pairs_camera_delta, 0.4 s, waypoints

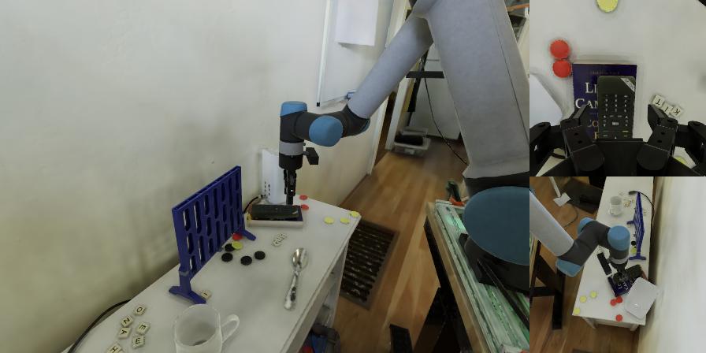R 79 65 856, -1 91 41, 0 41 -91, 66. Camera 525, 1 -91 -42

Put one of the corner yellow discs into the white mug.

position x=+4 y=-5 z=-2 rotation rx=+0.3 ry=-0.2 rz=+0.0 grip=+1
